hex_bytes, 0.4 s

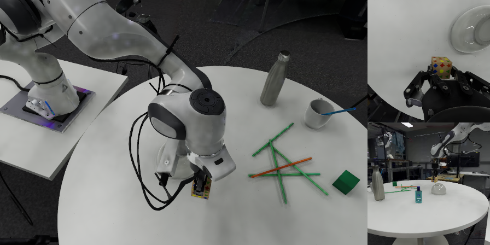R 51 690 344, 1 100 -2, 22 2 97, 53. Camera 800, 0 76 65, 100 0 0

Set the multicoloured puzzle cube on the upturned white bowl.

7FD8028138067F8802DA4
